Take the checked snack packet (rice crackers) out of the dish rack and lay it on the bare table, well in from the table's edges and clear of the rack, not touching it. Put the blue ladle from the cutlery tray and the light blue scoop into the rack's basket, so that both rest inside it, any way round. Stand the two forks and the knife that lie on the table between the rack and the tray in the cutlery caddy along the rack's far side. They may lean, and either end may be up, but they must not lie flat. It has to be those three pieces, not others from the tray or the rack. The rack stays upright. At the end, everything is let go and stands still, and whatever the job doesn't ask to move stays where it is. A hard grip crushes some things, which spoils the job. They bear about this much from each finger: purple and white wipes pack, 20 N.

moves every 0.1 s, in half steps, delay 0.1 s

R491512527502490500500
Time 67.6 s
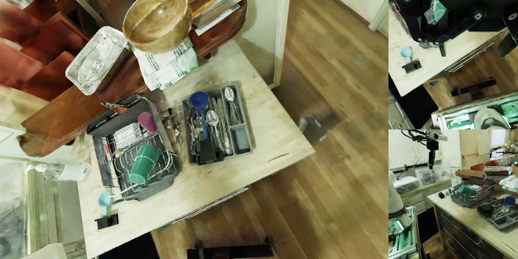C563 R403595200484596475402488517085e421524098

R483524551506478500500
R476532565506474500500
R472536580506468498500
R471534590508466498500
R473532594508464498500
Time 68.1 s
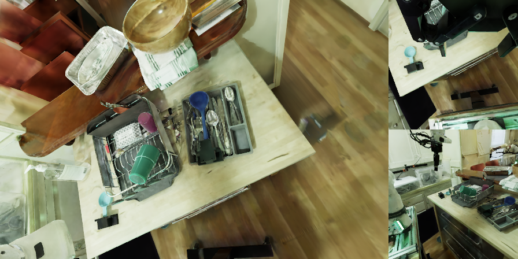C563 R400600208485596477401486505085e421521105

R473530598508462496500
R475528600508460496500
R475526600510460495500
R474524602510460495500
R474522602510460495500
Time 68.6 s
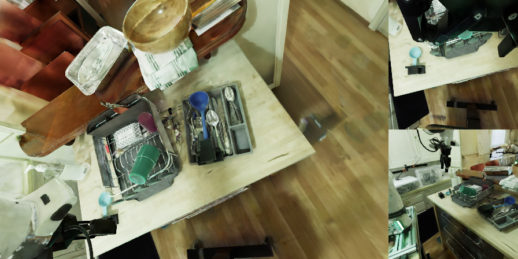C563 R394606224490597480403486482085e419518120

R473520600508462496500
R474518602508462496500
R472518604510460495500
R472516602510462495500
R472516604510462495500
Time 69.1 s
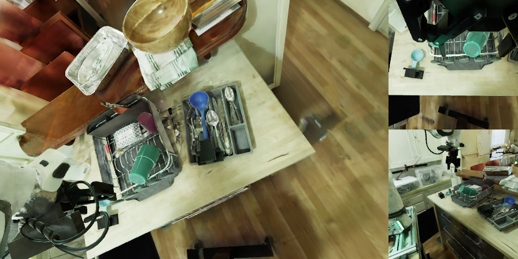C563 R388610240494599484409488459085e416518135

R472514606510460495500
R472512604510460495500
R470512606510460495500
R470510608510460495500
R470510606510462495500
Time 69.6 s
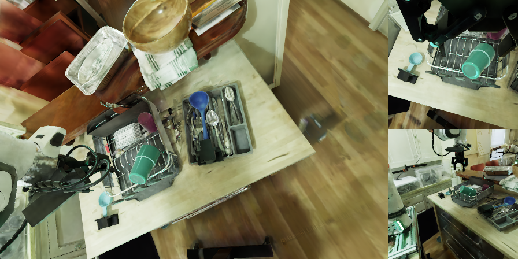C563 R382613256498599489421492439085e412521149

R470510608510462495500
R468512608510460497500
R470512604510462497500
R470518606510460497500
R468520606512458497500
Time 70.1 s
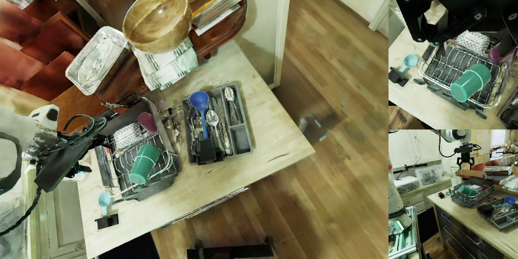C563 R377615273500600494437496422085e408525162

R471520596512462497500
R471530594512460497500
R473538594514456497500
R478532577512464497500
R480542573512462497500
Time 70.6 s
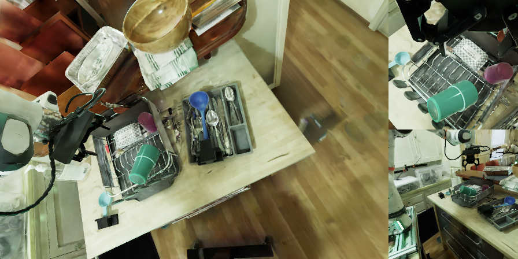C563 R371620288500600501458501409085e405532173

R482550571514456497500
R484560569516450497500
R486568565518448497500
R489572557518446497500
R491572549516446499500
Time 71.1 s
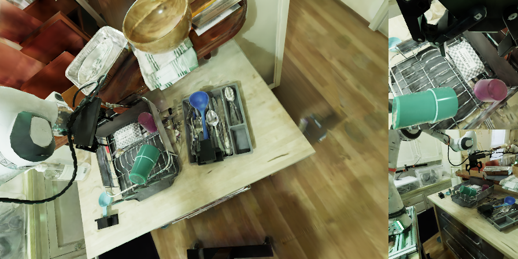C563 R367631298500600510485510402085e403538180

R496552532512460499500
R499546522512464499500
R501540518512466497500
R501538512512466497500
R500530508508474498500
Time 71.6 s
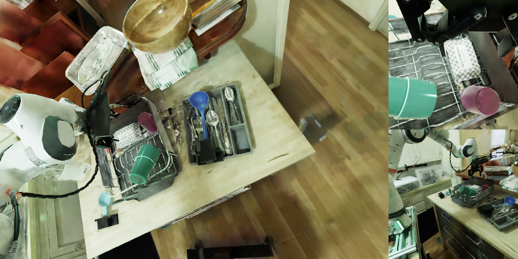C563 R365641305496599516509517402085e404542185

R502528506508476500500
R502524506506478500500
R504522504506480500500
R504522504506482498500
R502522504506482498500
